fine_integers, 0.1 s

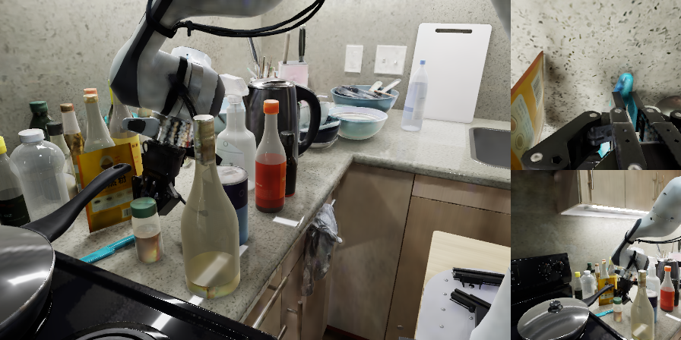R 638 21 27, 10 41 -91, -97 22 -1, 12. Camera 159 469 422, 43 -81 -41, -88 -47 0
63810,2127,2684,-17289,21677,3659,1172

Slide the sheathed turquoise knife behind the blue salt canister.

63091,-563,2922,-17753,21548,3832,0
